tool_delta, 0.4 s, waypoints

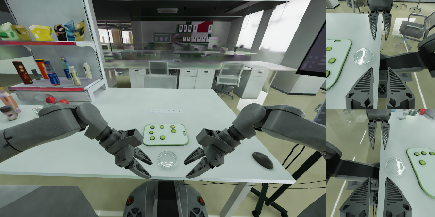R 114 491 319, -58 82 0, 0 0 100, 54. L -59 490 316, 57 82 1, 1 0 -100, 53. Base. Camera 557, 0 50 86, 100 -1 0

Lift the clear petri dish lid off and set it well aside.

R500500500500500500499 L500500500500500500501 B520500500
